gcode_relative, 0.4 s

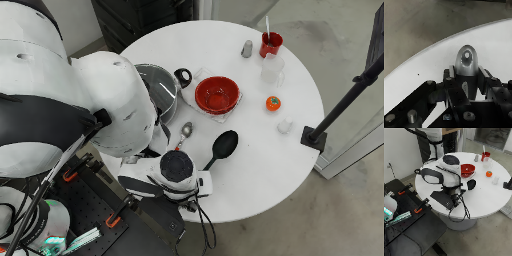R 306 -224 55, -2 0 -100, -6 100 0, 31. Camera 189 -379 956, 34 30 -89, 65 -76 0

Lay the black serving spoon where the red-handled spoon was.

G91 G1 X-0.2 Y0.1 Z-11.7 A0.0 B0.0 C0.1 S0.2
